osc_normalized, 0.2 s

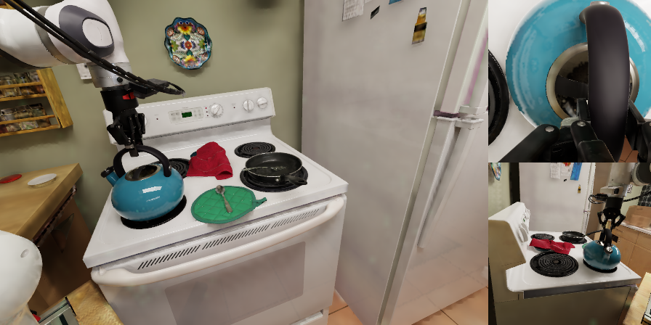R 354 216 192, 0 0 -100, -82 -58 0, 30. Camera 108 -381 394, 68 59 -43, 62 -78 -9

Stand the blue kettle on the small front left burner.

[-0.002, -0.001, 0.001, 0.000, 0.000, 0.000, 1.00]
